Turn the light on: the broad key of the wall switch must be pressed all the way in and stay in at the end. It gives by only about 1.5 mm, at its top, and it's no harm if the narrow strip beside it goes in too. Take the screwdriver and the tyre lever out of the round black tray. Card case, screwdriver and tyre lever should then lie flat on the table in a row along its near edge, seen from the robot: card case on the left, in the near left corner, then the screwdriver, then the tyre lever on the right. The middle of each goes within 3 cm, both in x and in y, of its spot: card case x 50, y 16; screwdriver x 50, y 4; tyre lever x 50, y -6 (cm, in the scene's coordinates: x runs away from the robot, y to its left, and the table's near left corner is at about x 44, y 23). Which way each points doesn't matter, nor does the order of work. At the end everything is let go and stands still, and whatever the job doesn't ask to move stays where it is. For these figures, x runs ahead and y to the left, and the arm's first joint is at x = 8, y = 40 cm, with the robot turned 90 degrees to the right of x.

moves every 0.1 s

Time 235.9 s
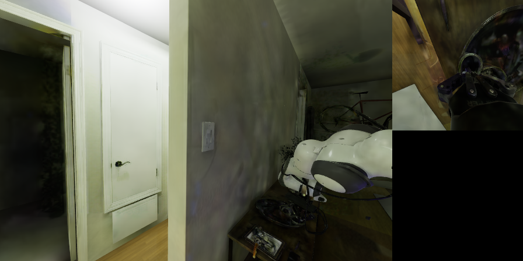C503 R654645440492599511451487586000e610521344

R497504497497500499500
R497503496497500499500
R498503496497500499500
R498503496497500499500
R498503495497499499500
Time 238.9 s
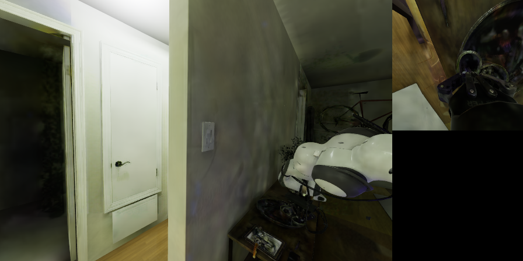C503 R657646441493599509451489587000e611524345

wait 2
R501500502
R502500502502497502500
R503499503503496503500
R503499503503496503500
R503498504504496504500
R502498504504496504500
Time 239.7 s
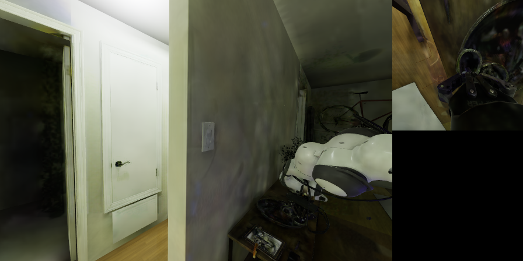C503 R658646442493599510448488585000e612524345

R500498504504497504500
R499498503503498503500
R497498503503499503500
R497498503503499503500
R497498503503499503500
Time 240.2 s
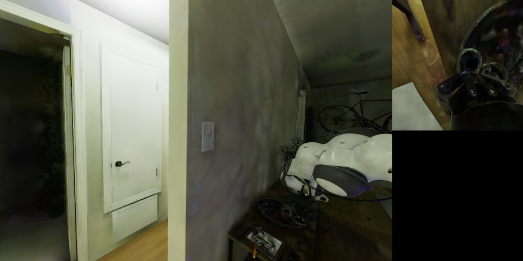C503 R659646442491599511447486584000e613524346

R497497502503499503500
R498497502
R498497501
R498496501
R498496501
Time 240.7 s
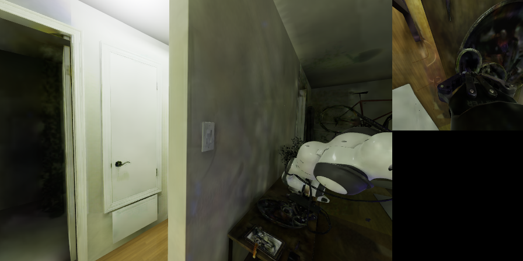C503 R658646442488599512447483583000e614523346

R499496501
R499496501
R499496500
R499496500
R498496500
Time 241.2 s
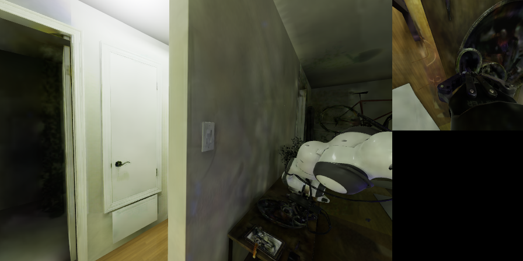C503 R659646442489599513447483583000e614522346

R498497500
R497497501
R498497501
R499498501
hold
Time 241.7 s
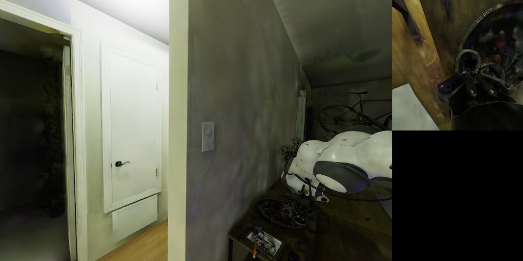C503 R658645443489598513447483583000e613522346

hold
hold
R500498500
R498497500
R496497501
R495498502
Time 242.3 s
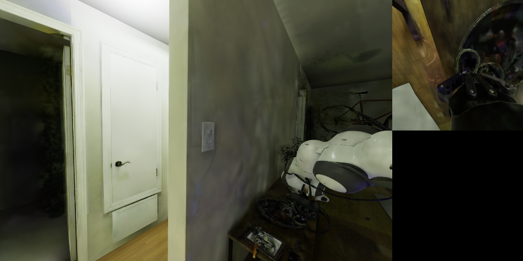C503 R658645443489599514446483583000e613522346

R493498503
R492498504
R491498505
R490498506
R491498506
R492498506
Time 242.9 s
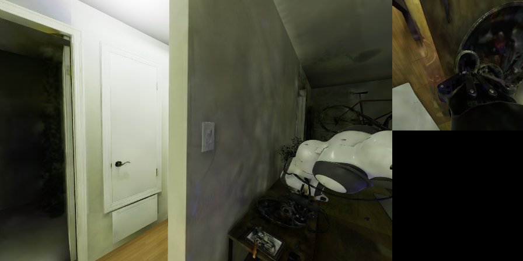C503 R657644443490599514446483582000e612522345

R493498506
R493499506
R494499506
R495499505
R497500504
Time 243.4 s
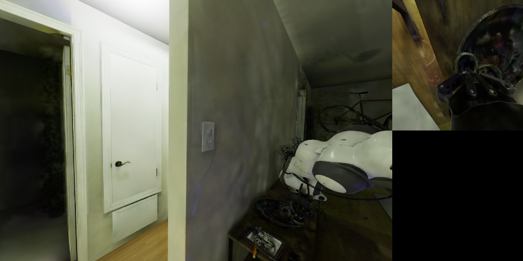C503 R655644444489598514447482583000e612522345

R499501502
hold
R502502499
R503502499
R503502499
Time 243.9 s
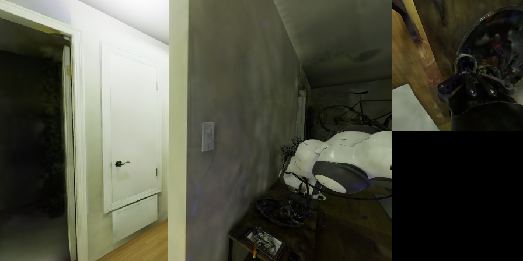C503 R655643444489598514447482583000e612522345

R503502499
R503503499
R503503499
R503503499
R502503499
R502502499
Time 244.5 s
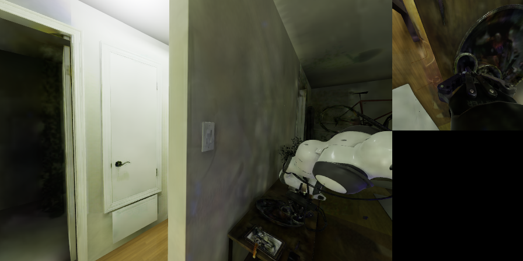C503 R655644445489598513447483583000e613522346

R501501499
hold
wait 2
R501495498500499498500
R502489496500498497500
R502482496500496496500
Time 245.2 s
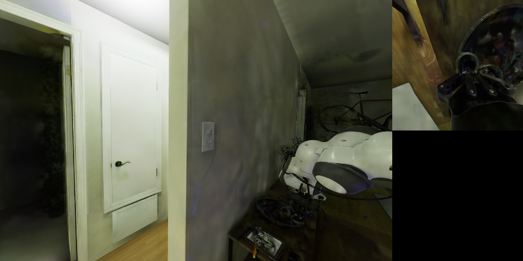C503 R656644444490599513446484582000e612522345

R501476496500494495500
R502470498500493493500
R503465498499491493500
R509471503500490491514
R514478508501488490507
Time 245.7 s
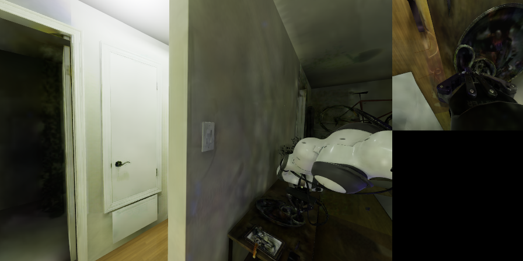C503 R659635447500599512437491577008e610521344

R517486512502488491512
R517492516502489491500
R518496518503490491505
R516499517503491492500
R515501516503492493505
